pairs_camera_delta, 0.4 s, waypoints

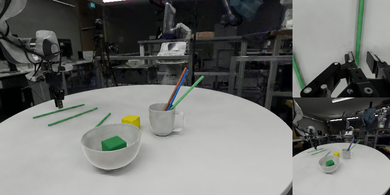R -429 38 886, 4 96 28, -71 -17 68, 29. Camera 300, -4 -96 -28

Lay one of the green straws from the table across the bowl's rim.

position x=+1 y=+16 z=+4 rotation rx=-0.2 ry=-0.1 rz=+0.1 grip=+1
